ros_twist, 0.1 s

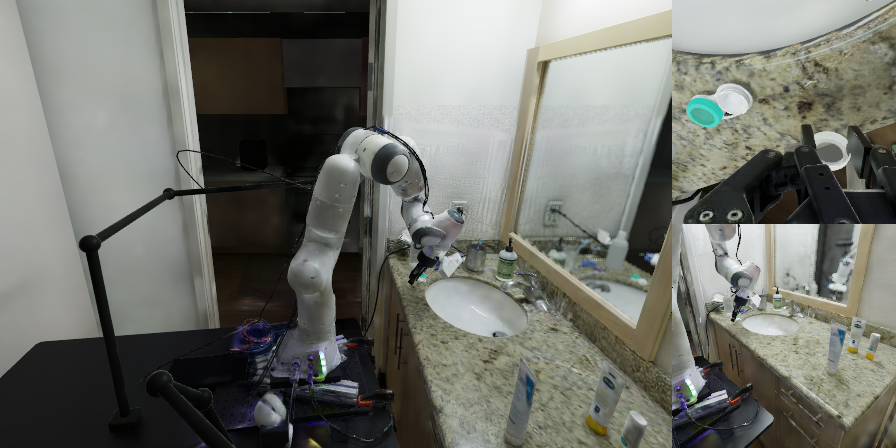R 408 294 45, -21 40 -89, -74 -66 -13, 30. Camera -60 -880 704, 13 94 -33, 99 -13 0

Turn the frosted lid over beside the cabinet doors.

twist: {linear: {x: -0.005, y: -0.044, z: -0.026}, angular: {x: 0.39, y: 0.55, z: -0.15}}
gripper: {position: 0.000}
